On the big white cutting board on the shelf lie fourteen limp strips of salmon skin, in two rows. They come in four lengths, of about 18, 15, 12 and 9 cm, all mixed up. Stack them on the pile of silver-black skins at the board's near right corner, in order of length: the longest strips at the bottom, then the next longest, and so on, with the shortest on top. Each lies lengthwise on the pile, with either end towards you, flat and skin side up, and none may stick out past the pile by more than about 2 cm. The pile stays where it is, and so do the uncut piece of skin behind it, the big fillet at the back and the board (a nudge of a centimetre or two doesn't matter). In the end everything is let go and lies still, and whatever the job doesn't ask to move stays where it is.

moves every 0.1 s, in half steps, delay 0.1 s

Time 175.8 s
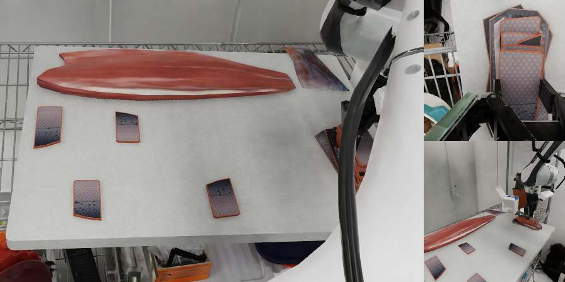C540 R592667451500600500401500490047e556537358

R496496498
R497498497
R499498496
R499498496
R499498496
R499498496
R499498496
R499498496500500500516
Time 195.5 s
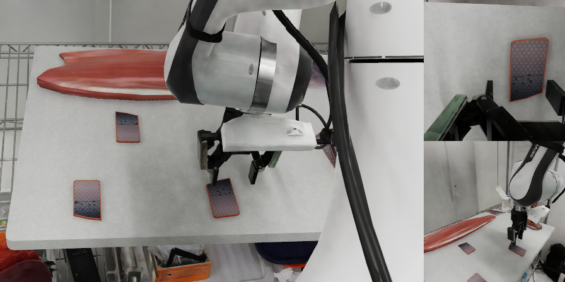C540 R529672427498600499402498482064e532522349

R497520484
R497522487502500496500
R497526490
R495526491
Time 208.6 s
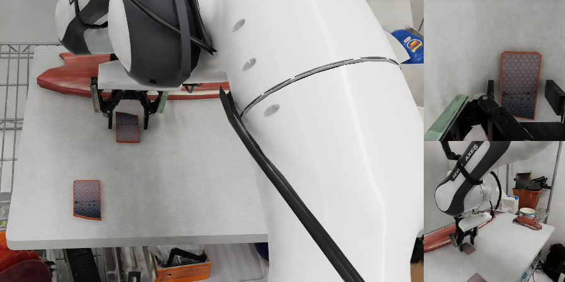C540 R482678465499600499401499485061e513559363

R500504500
hold
hold
hold
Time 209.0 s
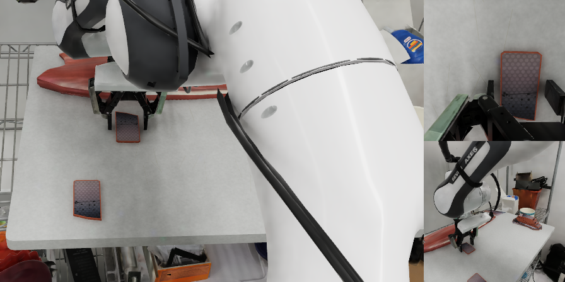C540 R482679465500600500401500485061e513559363

hold
hold
R501500502500500500460
R500500503500498500460
R500500503500498500460
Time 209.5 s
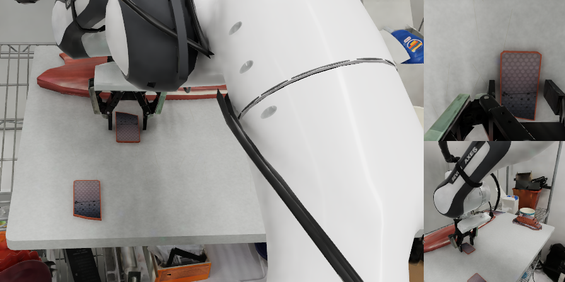C540 R482679465500600500401500485055e513559363

R500500503500498500460
R501500502500500500460
R501500502500500500460
R503484500500500500460
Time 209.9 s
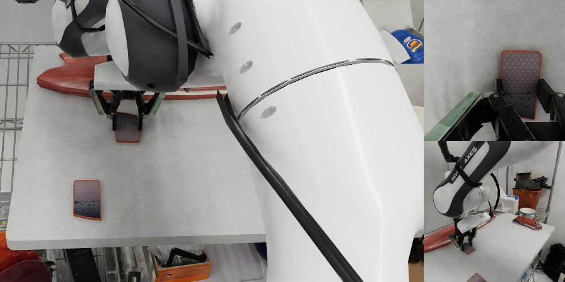C540 R482678465500600500401500485043e513560363

R506468501
R526450497
R548434492
R573436485
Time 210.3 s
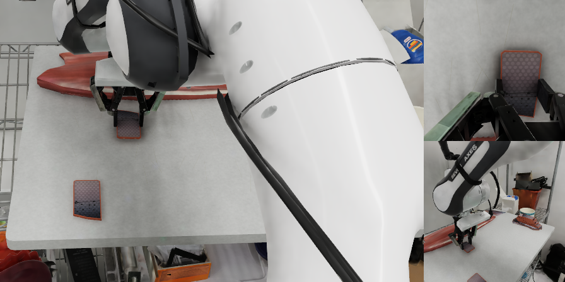C540 R483675467501600501401501486043e514558363

R592446474
R587460465
R589470461
R588472462
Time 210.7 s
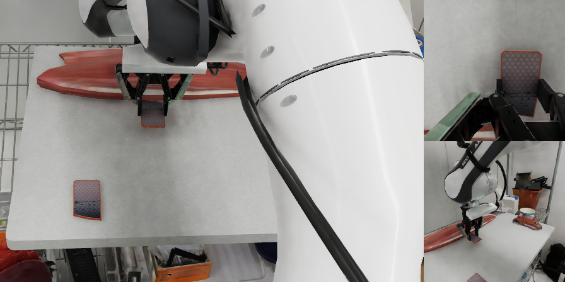C540 R496670467501600500401501487043e518552362

R575476465500498503490
R579474467
R582472467
R573472469
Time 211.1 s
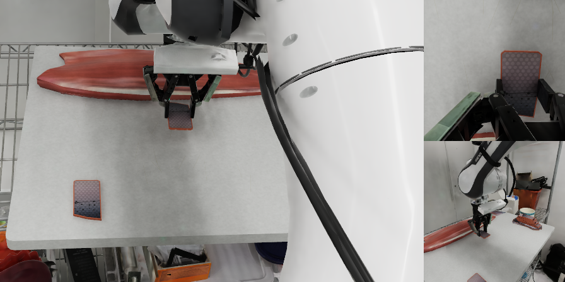C540 R509668466502600498401501487043e523547362

R577472468
R582470467503500503490
R572474467
R574472468
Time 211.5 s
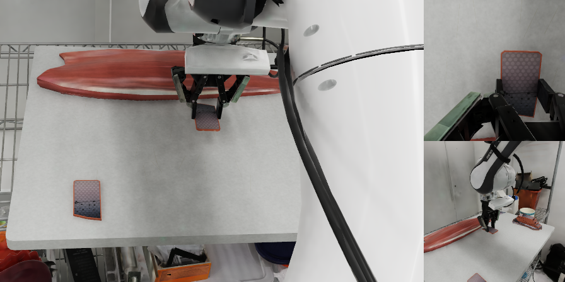C540 R520666464502600498401502488043e527543361

R577472468
R568474470504498505490
R574472471504500505490
R578472470504500505490
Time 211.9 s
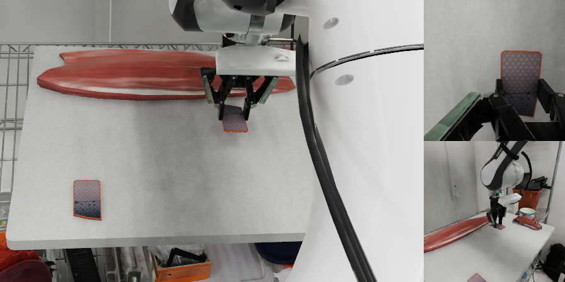C540 R533664463502600498401502488043e533539360

R568474470504500505490
R571472470504498505490
R574472471504498505490
R564474471504498505490
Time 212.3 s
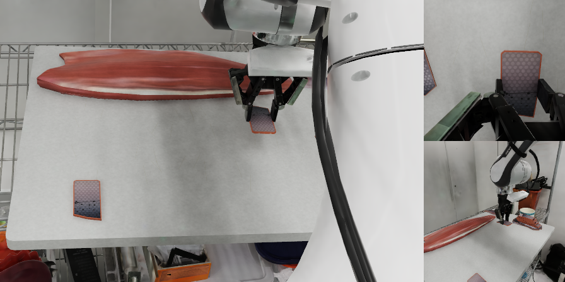C540 R544662462503600498401502489043e537537360

R570474472505500506490
R573474472504500507490
R564474474504500507490
R568474473504500507490
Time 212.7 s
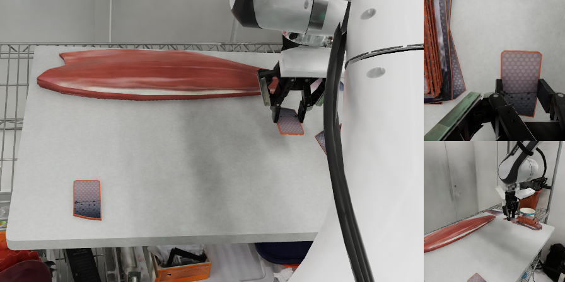C540 R557660460503600498401502489043e542535359

R570474472504500507490
R558476473502500506490
R563476472502500506490
R567478471502500506490
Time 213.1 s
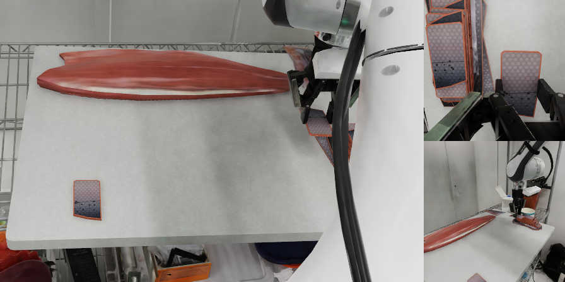C540 R569659459503600499401503490043e547535358

R558480473502500506490
R563484472502500509490
R559486475502500509490
R555488479502500509490
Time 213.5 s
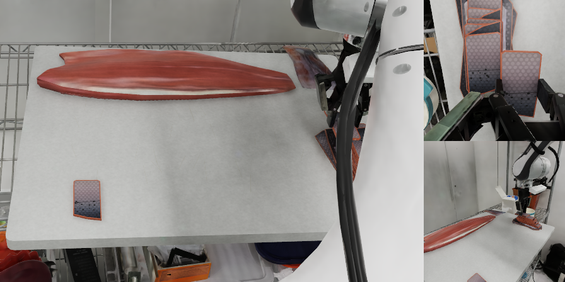C540 R581658457503600499401503490043e551534357

R537488482502500506490
R521500488502500506490
R506510492502498506490
R501516494502498506490
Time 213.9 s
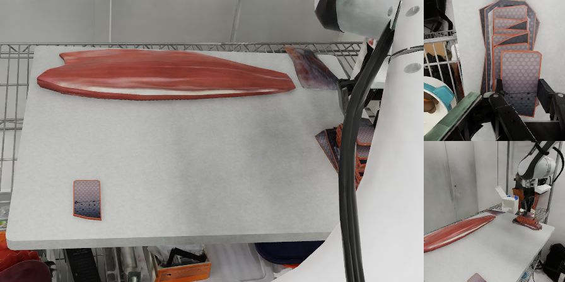C540 R589658455503600499400503491043e554534357

R502522496502498506490
R503522497504500507490
R504520502505500506490
R507518505505500506490
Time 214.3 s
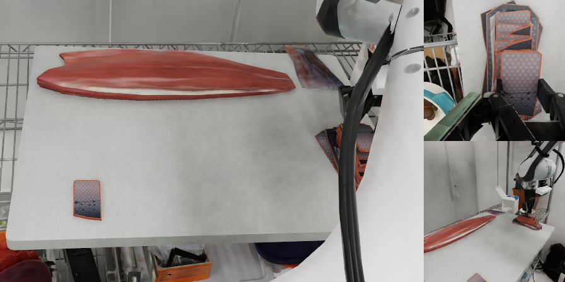C540 R590661453502600497400502490043e555535357

R505518509507500505490
R503516510507500505490
R500512510507500505490
R498506510507498505490
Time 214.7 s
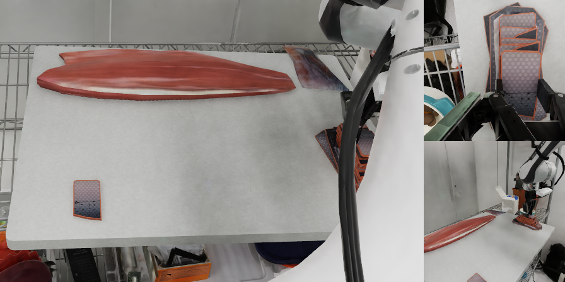C540 R591663453502600497400502491043e556537358

R496502511507498505490
R496500511507500505490
R495500509507500505490
R496500508507500505490
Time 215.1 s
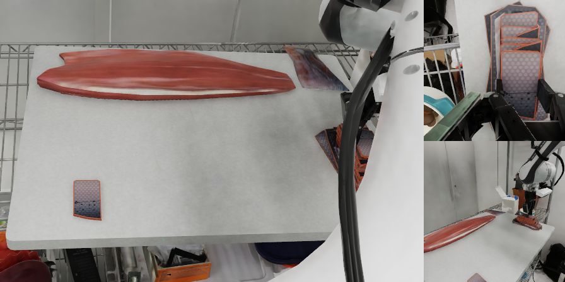C540 R592664453502600497400502490043e556538358

R497502505507500505490
hold
hold
R495500497
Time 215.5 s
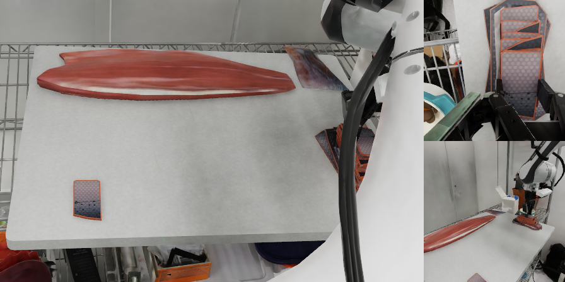C540 R592664455500600500400500490043e556538358

R493500495
R495498494
R498498494
R499496496
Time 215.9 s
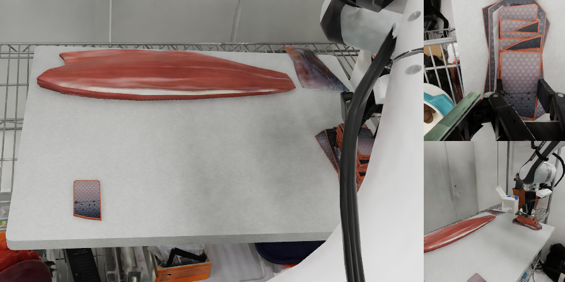C540 R591664455500600500400500490043e556538358

R499494496
R500494497
R500494497
R500494497499500498518
R499494496499500498518
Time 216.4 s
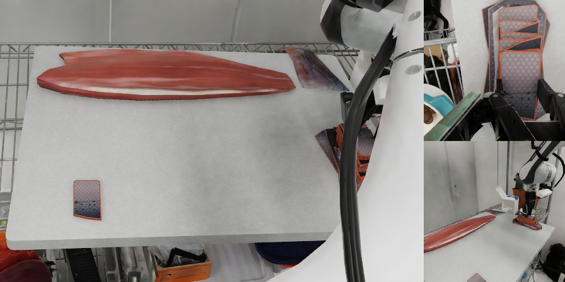C540 R591664454500600500400500490043e556538358

R499486496499500498518
R497478497499500498517
R484464493499500498510
R469456487
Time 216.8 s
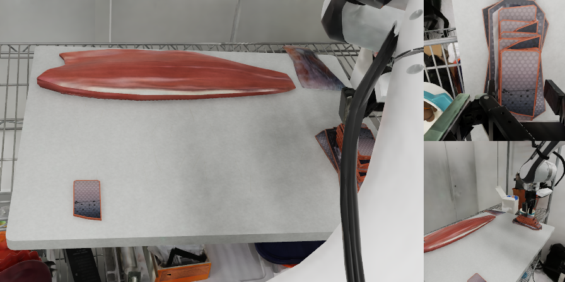C540 R591662455500600501400500491060e556536358

R441464476
R419476468496498498500
R421490466
R418498466
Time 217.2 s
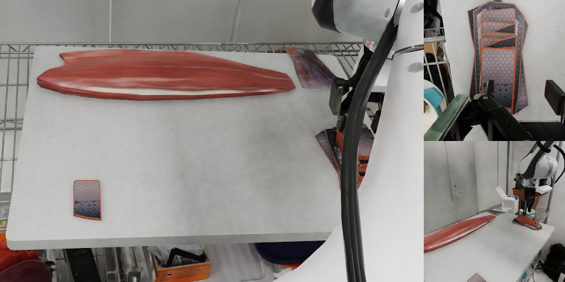C540 R581657452498600500401498488061e552531355

R421504466
R433504469
R431506469
R426506470
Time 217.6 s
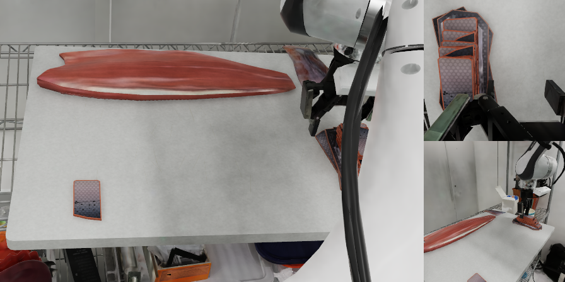C540 R569658448498600500401498488061e547526353

R434504473499502496500
R432504473
R429506473501500494500
R439504475
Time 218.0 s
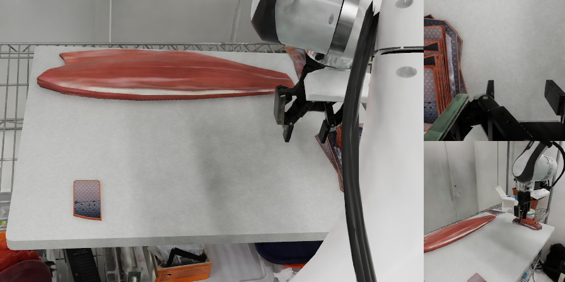C540 R557660444498600499401498488061e543524351

R433506475
R427506474
R438504478
R433506478501500494500
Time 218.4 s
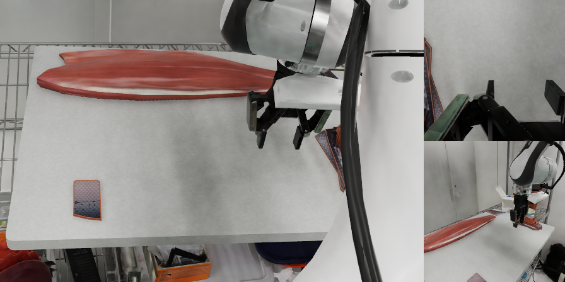C540 R547661440498600499401498487061e539522349

R430506477
R440504480
R434506479
R430506477
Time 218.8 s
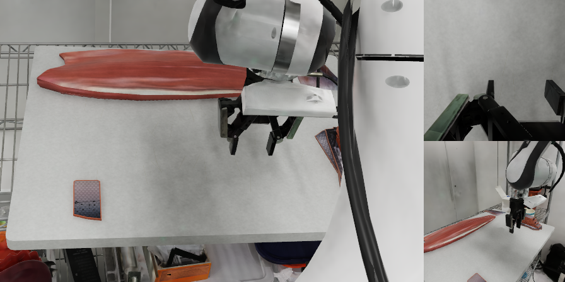C540 R534663436498600499401498486061e534521348

R438504481501500494500
R432506480
R430506480
R439504485
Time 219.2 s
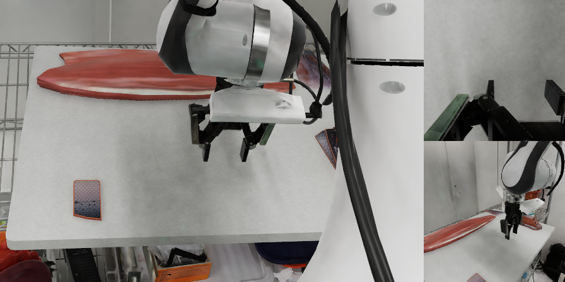C540 R523664432498600499401498486061e530520346

R434506482
R429506483503500495500
R438506484
R432506483
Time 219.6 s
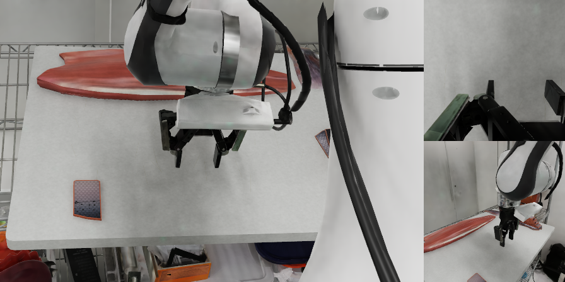C540 R513665428498600499401498485061e526520345

R428506481
R437506487
R432506486502500496500
R426508485
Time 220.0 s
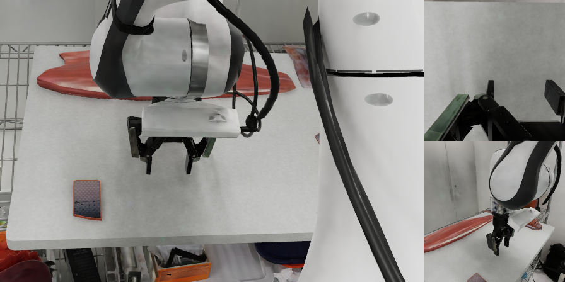C540 R500666424498600499401498484061e521520344

R436510488
R430512487
R426516488501500494500
R434516492
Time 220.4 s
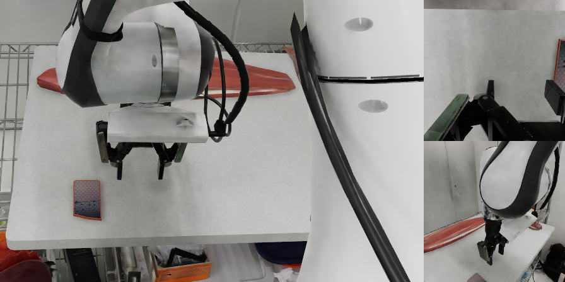C540 R488667420498600499401497484061e517520342

R431522492
R434524495
R436528501503500495500
R452524508503500495500
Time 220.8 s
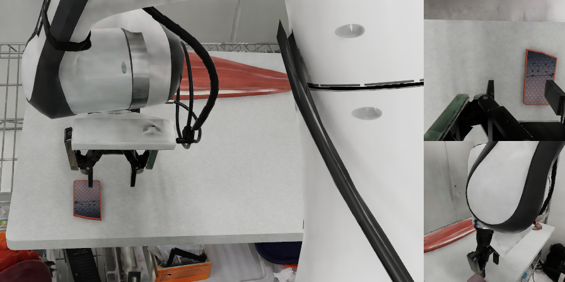C540 R479668415498600498401498483061e513520341

R464534516503500495500
R476540522
R483546524
R485546525
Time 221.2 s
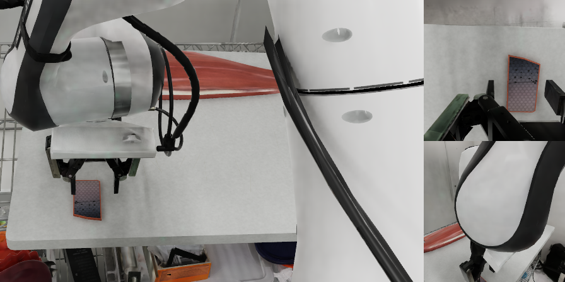C540 R474670413498600499402498482061e510521341

R485542525
R483538524
R482534525
R482534522
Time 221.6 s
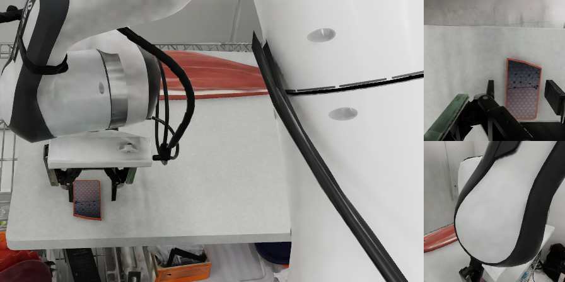C540 R473674413498600498402498482061e509524342

R483532524
R486528524
R489524524
R491520523
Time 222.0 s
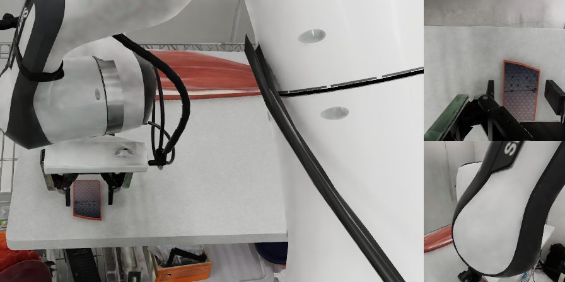C540 R472676413498600499402498482061e508526343

R491516523
R492514522
R495512517
R500506510
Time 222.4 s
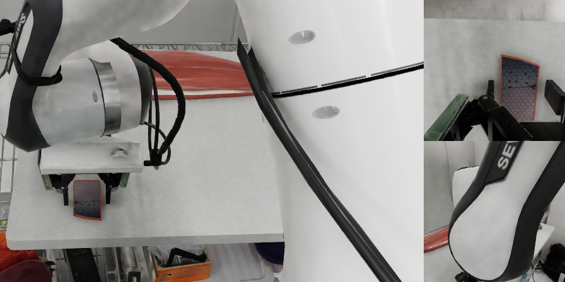C540 R471678415499600500401499483061e507528344

R504502505
R506498501
R503494497
R502494496
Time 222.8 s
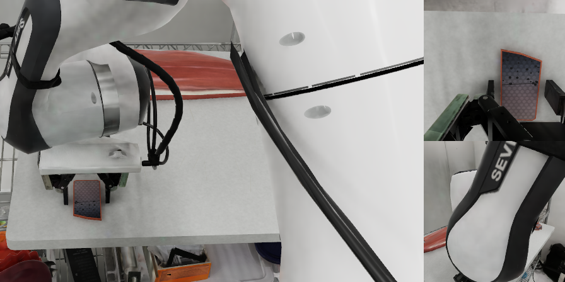C540 R471679416500600500401500483061e506529345

R501494494
R502494493
R503494495
R503494495
R503494495
R502494496
R502494496
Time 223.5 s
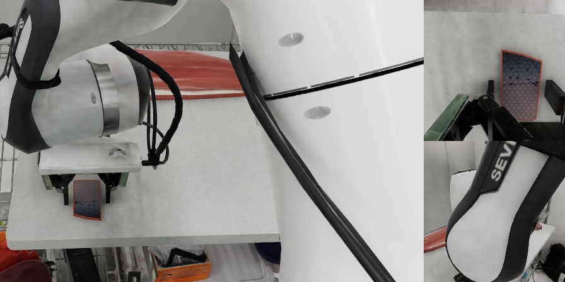C540 R471679416500600500401500483061e506529345

R502496496
R502498496
R502500496
R502500496
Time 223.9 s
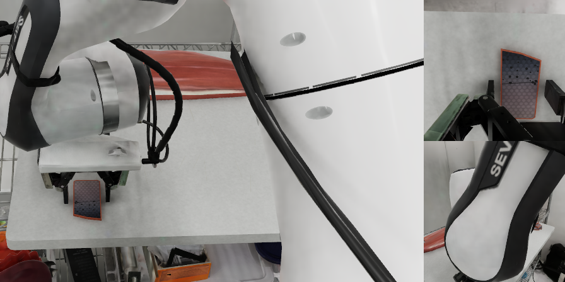C540 R471678416500600500401500483061e506529345

R502500496
hold
hold
hold
hold
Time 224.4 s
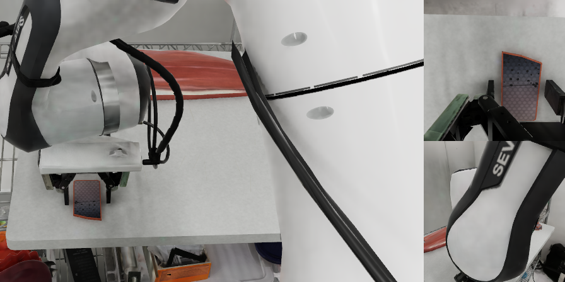C540 R471678416500600499401500483061e506528345

R498500501501500502460
R496498501501498502460
R496498501501498502460
R496498501501498502460
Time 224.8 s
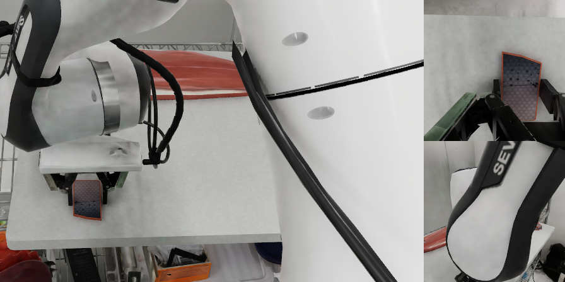C540 R471678416500600500401500483043e506528345

R496500501500498500460
R496500501500498500460
R498484501500498500460
R501468502
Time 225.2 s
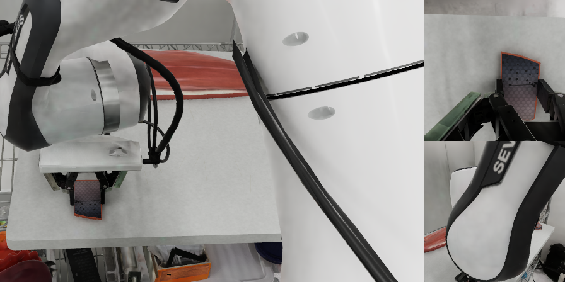C540 R471678416500600500401500483043e507527344

R522452508
R546440512
R574446517
R594458524497500500490
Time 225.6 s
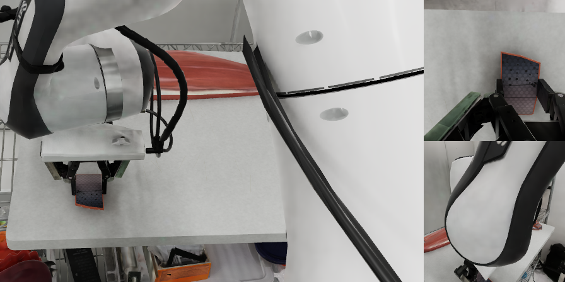C540 R473672417500600501401500483043e509525343

R592474521
R595484521
R592488521
R580488520497500500490
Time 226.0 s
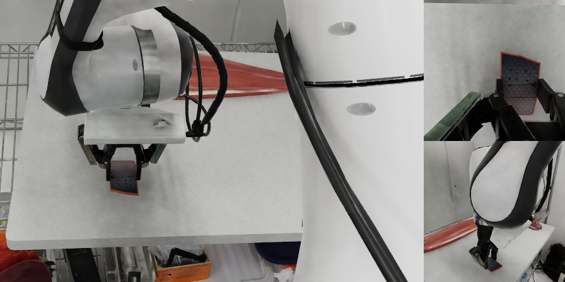C540 R486668422500600501401500484043e515521343

R582486521
R585484521
R578484519
R582484521497502500490
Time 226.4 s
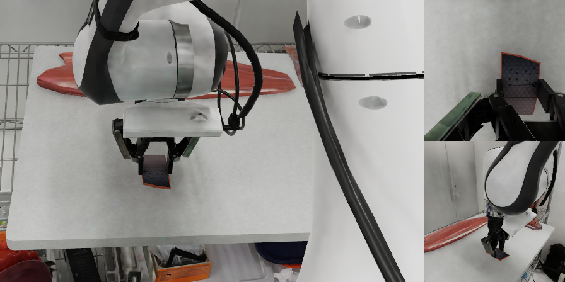C540 R499666425500600501401500484043e520520344

R584484524
R577486522
R581484524
R584484527
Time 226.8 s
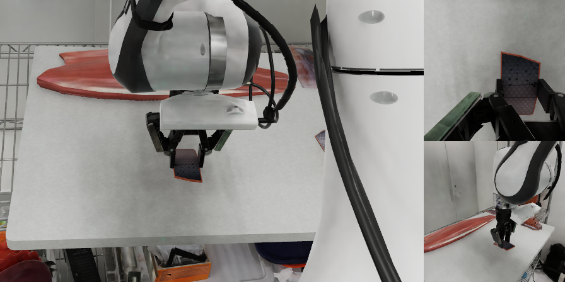C540 R511664429501600501401501485043e525519344

R577486528
R579484531497500503490
R580484535
R573486536
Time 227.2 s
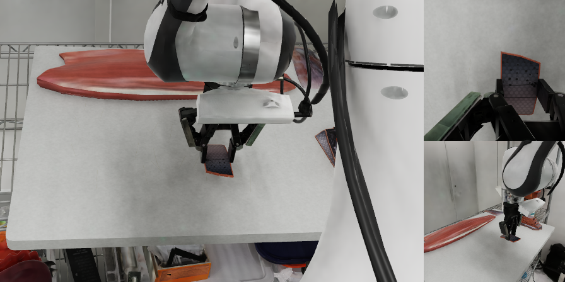C540 R524662431501600501401501486043e530518345

R576486536498502504490
R578486539
R572490537
R576490539
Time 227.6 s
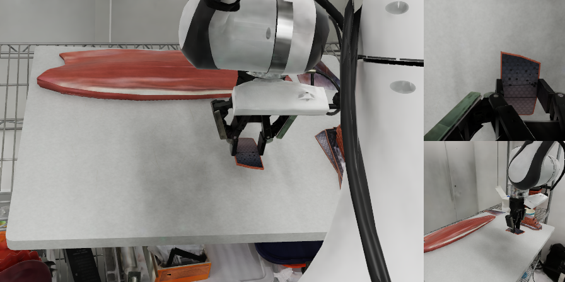C540 R538659436501600501401501486043e535518345

R577492540498502504490
R571494540
R575496542
R578500545
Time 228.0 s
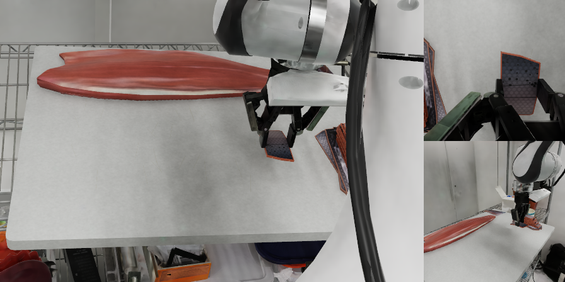C540 R548656438501600501401502487043e539518346

R574504546498502504490
R578506548
R580506551
R573506549
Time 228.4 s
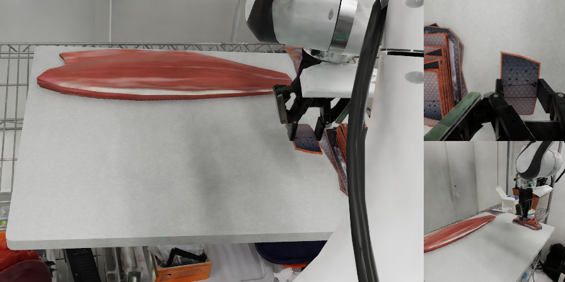C540 R561654442502600500401502488043e543520347

R577508550498502504490
R580510551
R575512547
R579516549
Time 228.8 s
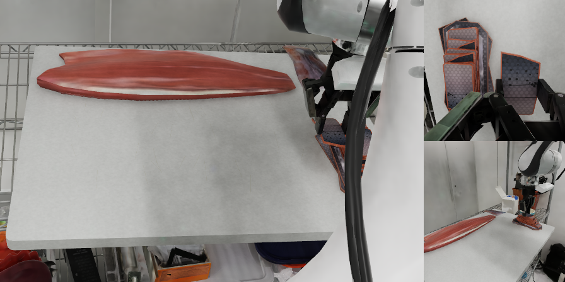C540 R573653446502600500401502489043e548522349

R576518549499502506490
R570520548
R553520542
R536534538
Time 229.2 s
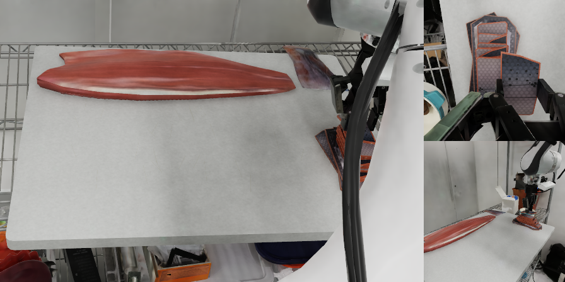C540 R586652449502600500400502490043e552526352

R522542534
R515546531
R513546528
R511542527
